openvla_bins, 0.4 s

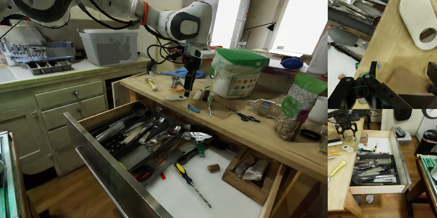R 112 -75 739, -7 87 48, 31 -44 84, 75. Camera 335, 6 -88 -47

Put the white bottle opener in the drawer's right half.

103 115 157 133 65 94 221
